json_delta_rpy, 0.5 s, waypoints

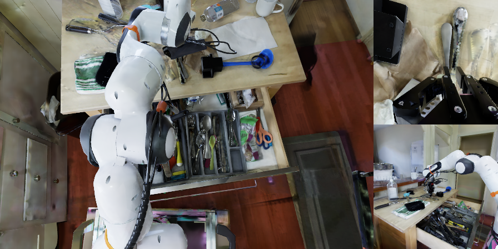R 708 -83 38, -3 0 -100, -34 94 1, 18. Camera 123 -124 933, 31 0 -95, 2 -100 0

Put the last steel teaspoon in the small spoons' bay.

{"arm": {"position": {"x": 8.8, "y": -1.5, "z": -18.7}, "rotation": {"roll": 0.0, "pitch": -1.5, "yaw": 1.3}}}
